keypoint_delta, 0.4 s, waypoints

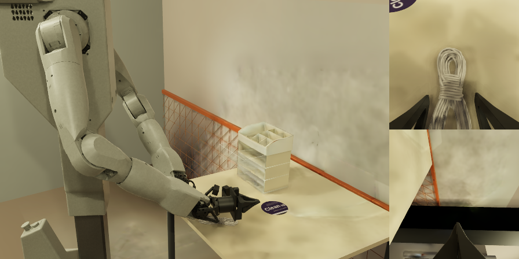R 220 743 1284, 98 0 19, -1 -100 0, 0. L 90 919 1462, 74 67 -9, -13 0 -99, 57. Base. Camera 943, 0 34 94, 100 0 0

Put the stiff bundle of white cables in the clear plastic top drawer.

R500500500500500500500500500 L506511499499500497500500505 B500500500
